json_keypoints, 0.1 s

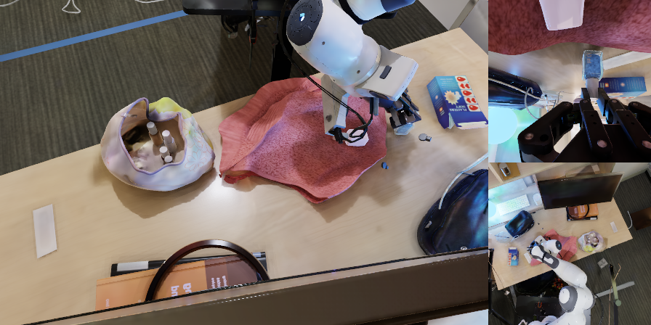R 570 215 69, 0 76 -65, -100 2 2, 17. Camera 965 -126 607, -45 0 -89, -2 100 1
{"arm": {"points": [569.9, 124.0, 147.3, 589.1, 214.6, 68.7, 551.8, 215.5, 69.5]}}

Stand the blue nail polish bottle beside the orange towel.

{"arm": {"points": [568.0, 122.7, 143.4, 581.2, 211.7, 63.2, 561.2, 212.5, 63.4]}}
